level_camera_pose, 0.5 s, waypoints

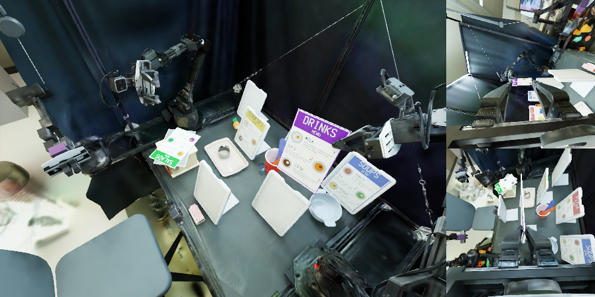R 276 343 303, -59 66 47, 76 25 60, 1. L -212 355 528, 54 -13 -83, -15 96 -24, 46. Camera 772, 0 77 64, 100 0 0
R569586326441566547576525560001 L447589382554487417485596476046

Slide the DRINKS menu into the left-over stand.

R570587327440566545575528560000 L447589382553488416485596476046
